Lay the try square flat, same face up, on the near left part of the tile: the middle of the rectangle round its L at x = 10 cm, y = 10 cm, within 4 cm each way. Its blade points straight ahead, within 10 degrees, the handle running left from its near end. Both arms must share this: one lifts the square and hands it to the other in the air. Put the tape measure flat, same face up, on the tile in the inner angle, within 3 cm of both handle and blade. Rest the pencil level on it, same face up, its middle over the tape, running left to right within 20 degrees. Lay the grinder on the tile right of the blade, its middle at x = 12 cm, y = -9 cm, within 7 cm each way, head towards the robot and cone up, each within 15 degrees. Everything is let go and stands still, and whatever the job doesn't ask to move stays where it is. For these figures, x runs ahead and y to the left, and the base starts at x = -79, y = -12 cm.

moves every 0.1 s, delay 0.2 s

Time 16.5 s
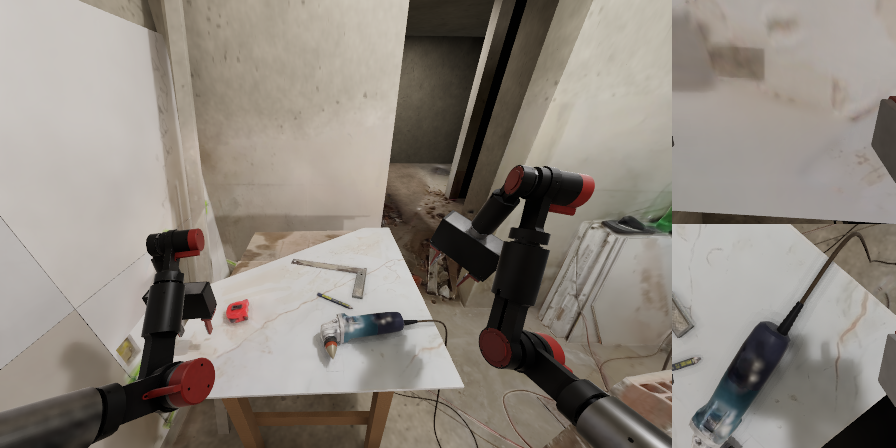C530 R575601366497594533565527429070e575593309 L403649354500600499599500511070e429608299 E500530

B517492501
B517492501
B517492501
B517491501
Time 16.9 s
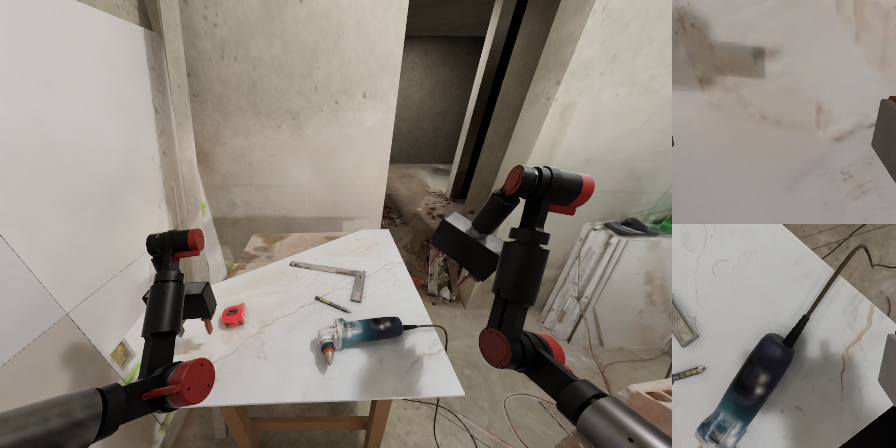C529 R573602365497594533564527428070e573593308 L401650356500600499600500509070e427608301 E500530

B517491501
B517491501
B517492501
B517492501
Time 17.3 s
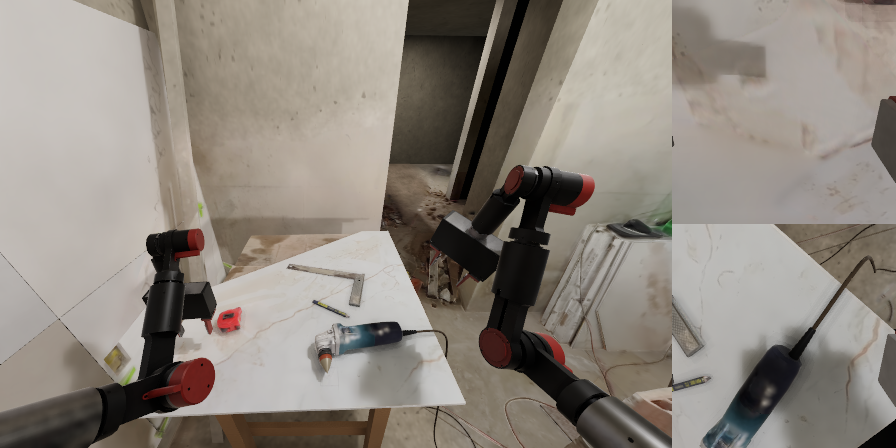C529 R573601367497594533564527428070e573592310 L401649357500600499599500510070e427607302 E500530

B517492501
B517492502
B517492502
B517492501
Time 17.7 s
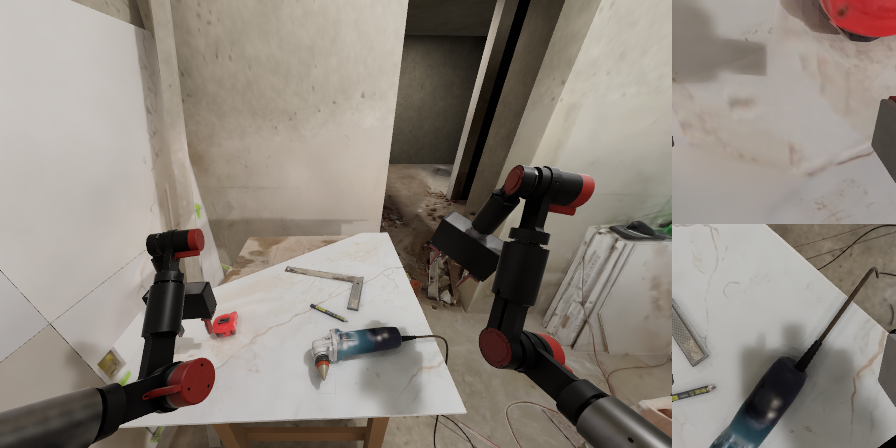C529 R573600366497594533564527428070e572591310 L401648357500600499600500510070e426606302 E500530

B517492501
B517491501
B517491501
B517491501
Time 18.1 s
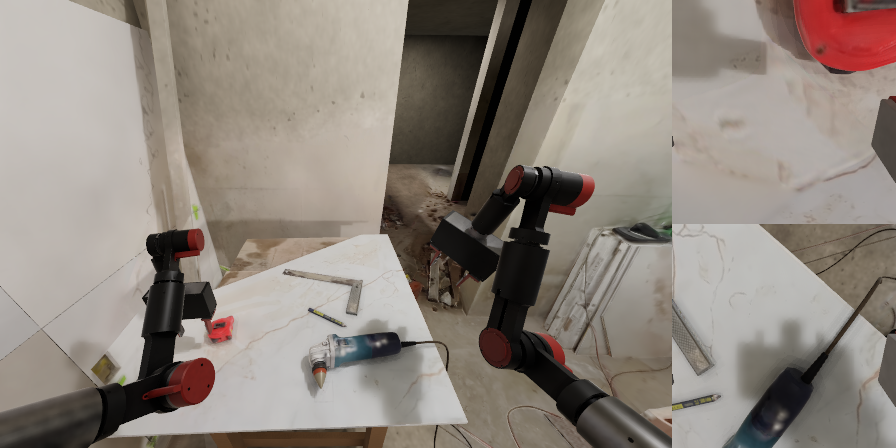C529 R573601366497594533565527429070e574592309 L402649353500600499599500511070e428607299 E500530

B517492501
B517492501
B517492501
B517492501
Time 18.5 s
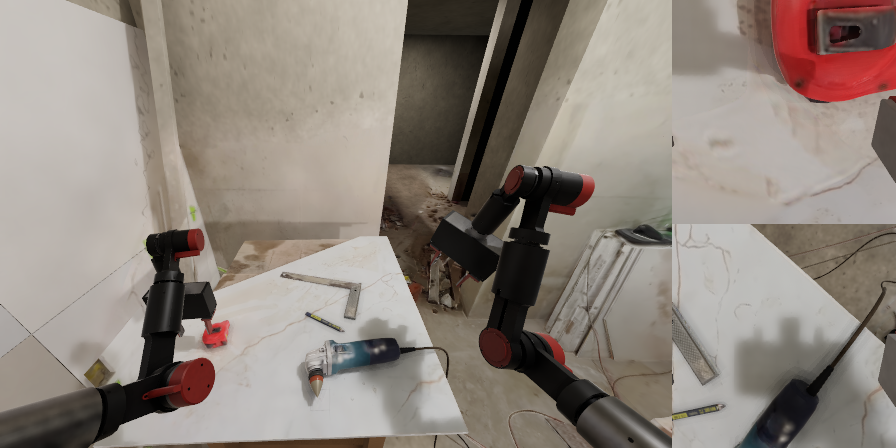C530 R572598367497594533564527428070e572589310 L400645357500600499600500510070e426604302 E500530

B517491501
B517491501
B517491501
B517492501
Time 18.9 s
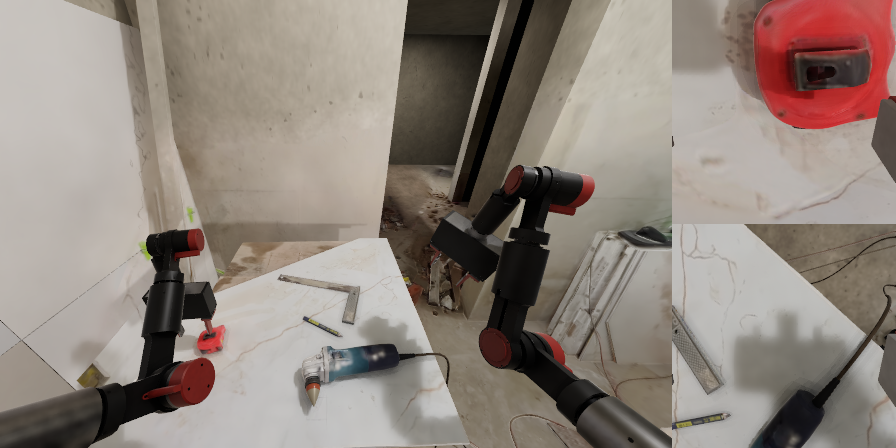C530 R571603365497594533565527429070e571594309 L399651352500600499599500512070e426609298 E500530

B517492501
B517492501
B512494501
B508496501
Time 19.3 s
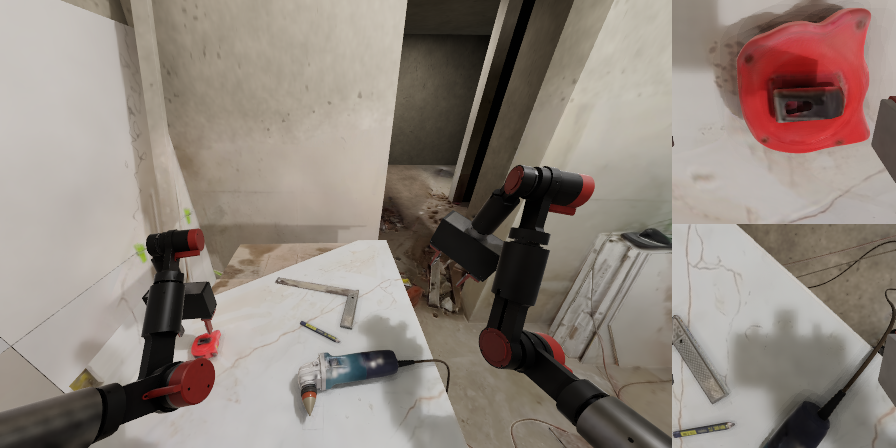C528 R571599370497594533565527429070e571590313 L399646358500600499599500511070e425605303 E500530

hold
hold
hold
hold
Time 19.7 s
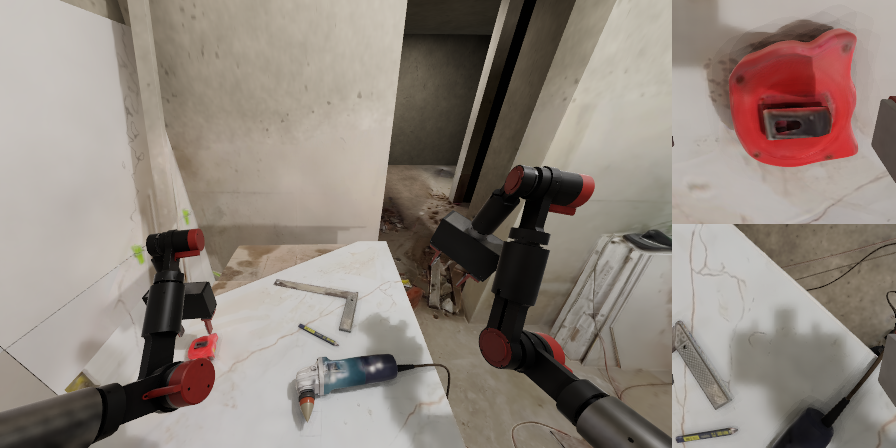C529 R577603362497594533564527428070e576594305 L405651351500600499599500510070e431610297 E500531

hold
E500630
E500630
E500582
E500521
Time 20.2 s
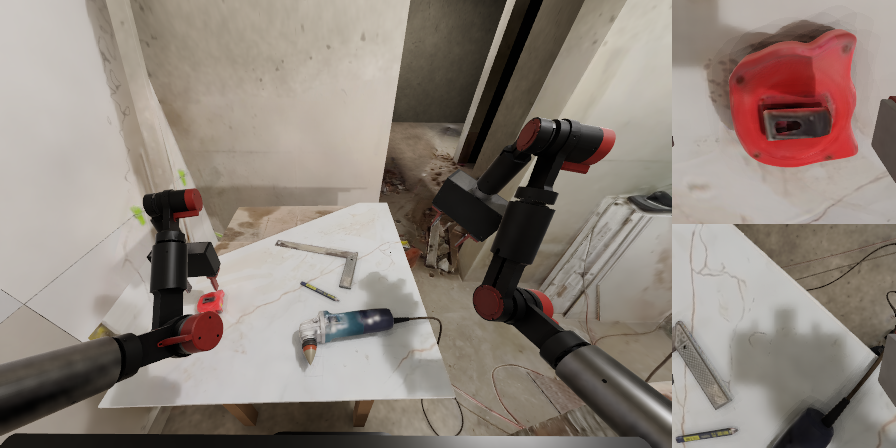C538 R574601365497594533565527429070e575592308 L402648353500600499599500511070e429607298 E500541

hold
hold
L501504502500499501500
L503508505500497501500
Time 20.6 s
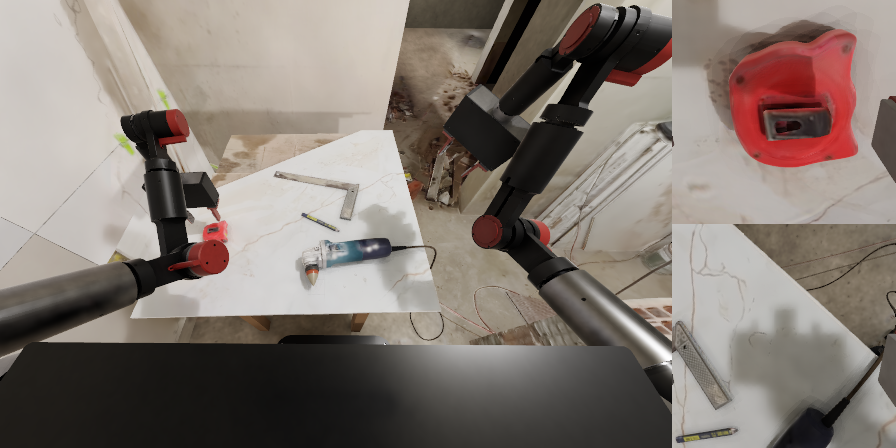C556 R575596363497594533564527428070e575587306 L404644352500600499599500510070e429603297 E500556

L503509506
L502509505501498500500
L502505502
L501505501
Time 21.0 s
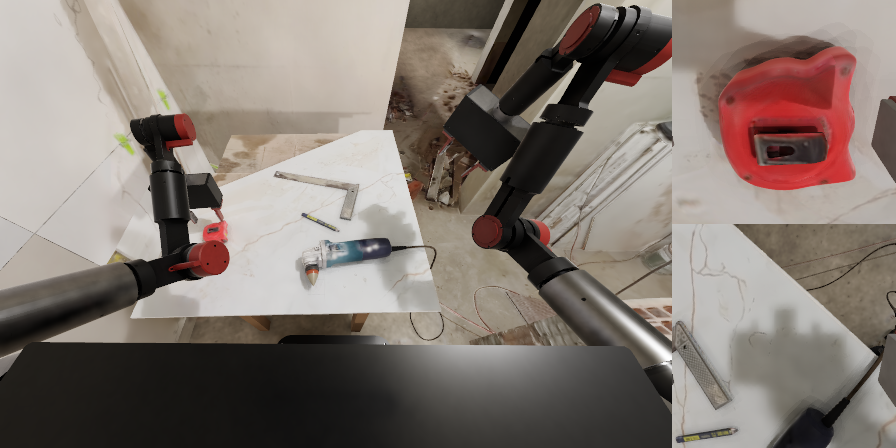C556 R575596363497594533564527428070e575587306 L404647354499600500599501513070e429603297 E500556

L500507501
L500507501
L501506500
L500506500
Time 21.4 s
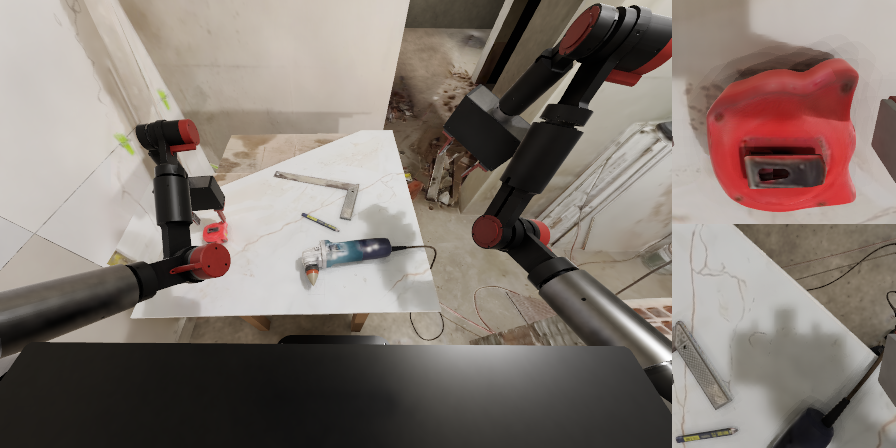C556 R575596363497594533564527428070e575587306 L405650355499600500599501514070e430604296 E500556

L500506500
L500504500
L500504500
L500504500
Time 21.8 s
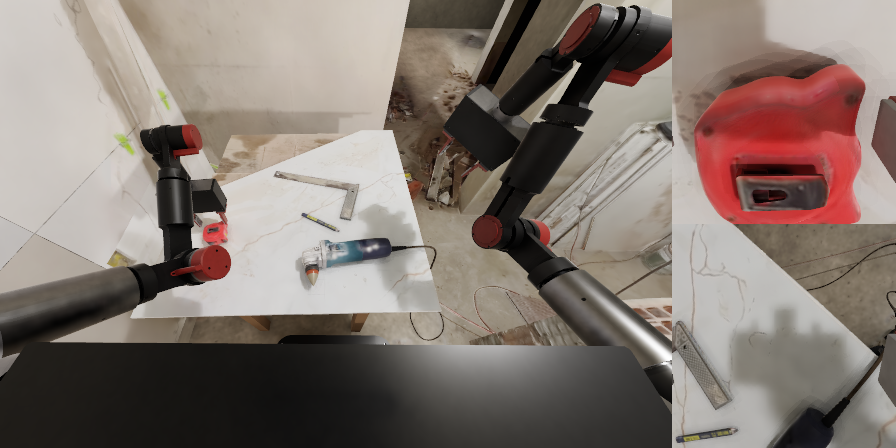C556 R575596363497594533564527428070e575587306 L405653355499600500599501514070e430605295 E500556

L500504500
L500504500
L500504500
L500503500
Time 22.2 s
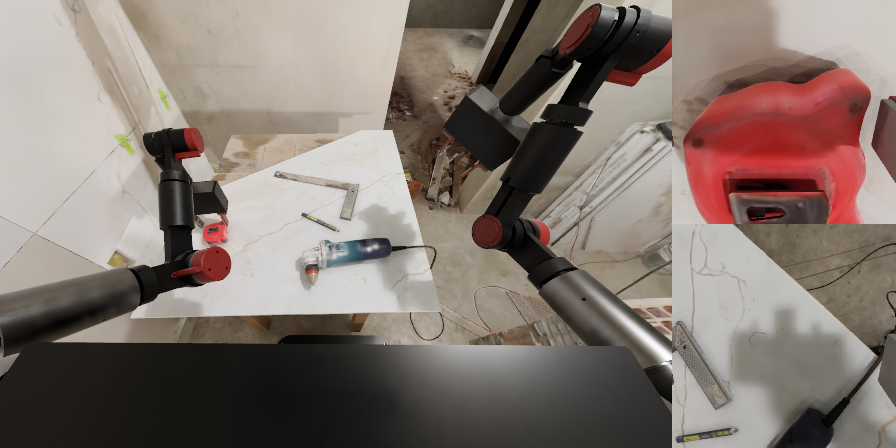C556 R575596363497594533564527428070e575587306 L405655355499600500599501514070e430606295 E500556

L500502500
L500503500
L500504500
L500504499
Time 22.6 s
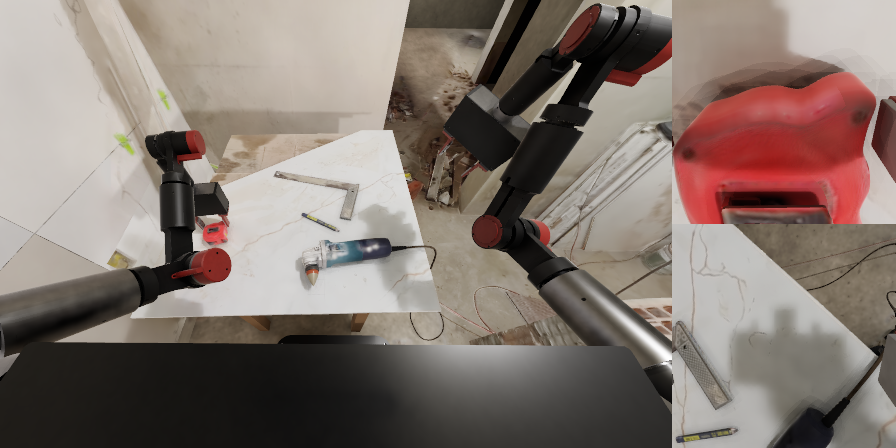C556 R575596363497594533564527428070e575587306 L405656355499600500599501513070e430606294 E500556

L500503500
L500503500
hold
hold
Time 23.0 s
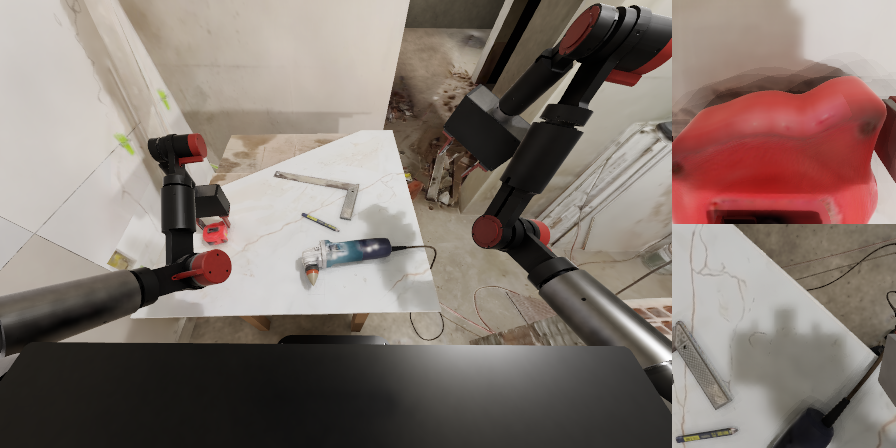C556 R575596363497594533564527428070e575587306 L405658355499600500599501513070e430607294 E500556

hold
hold
L500499500500500500460
L500499500500500500460
L500499500500500500460
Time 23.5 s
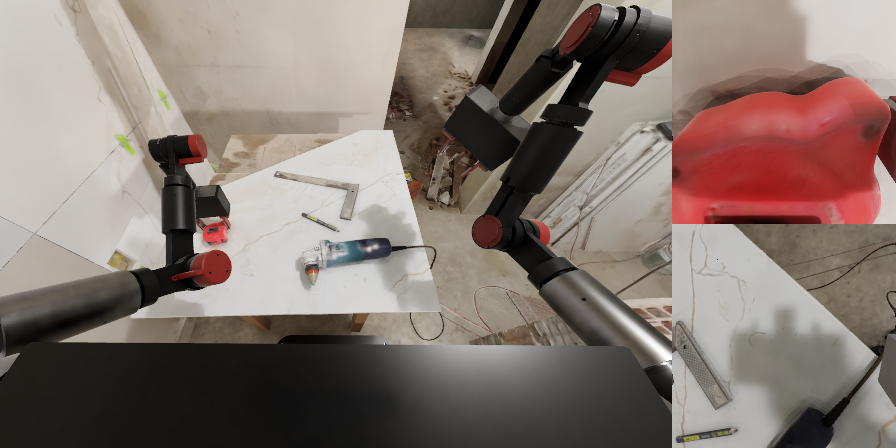C556 R575596363497594533564527428070e575587306 L405659355499600500599501513068e430607294 E500556

L500499500500500500460
L500500500500500500460
L500494500
L500487500
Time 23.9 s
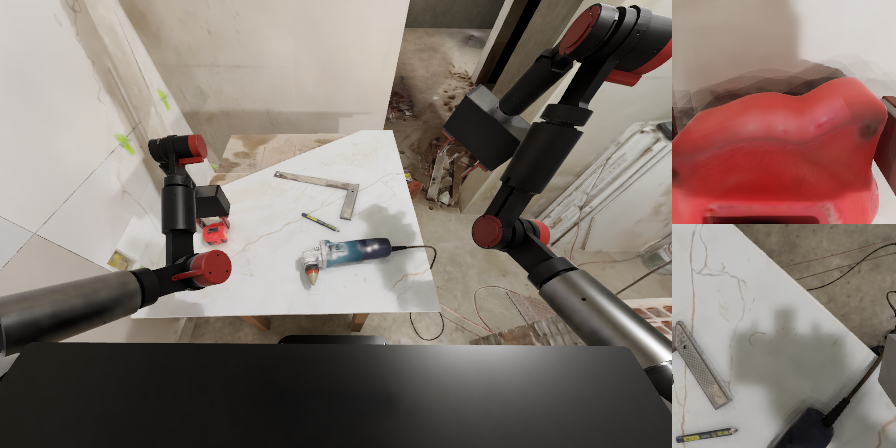C556 R575596363497594533564527428070e575587306 L405659355499600500599501513066e430607294 E500556

L500485500
L500487501
L500494501
L500498500
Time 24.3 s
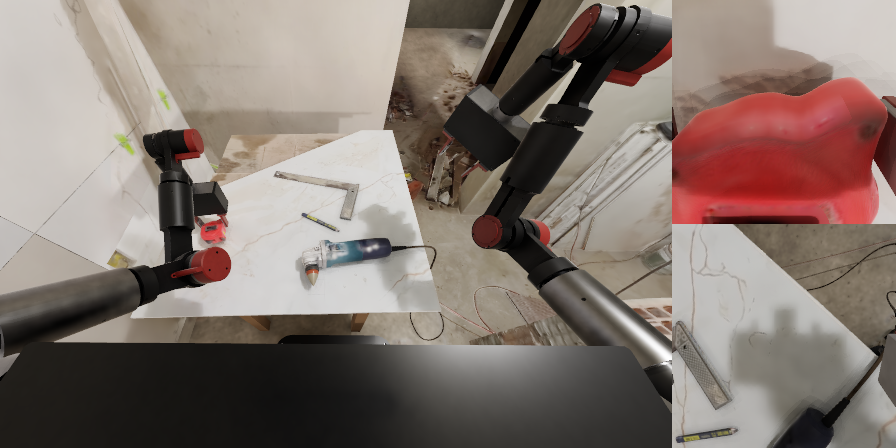C556 R575596363497594533564527428070e575587306 L405655355500600500599500514066e430606295 E500556

hold
hold
L498499497e500501499
L492498486499504500490e500506495
L486496473499507500490e499512489
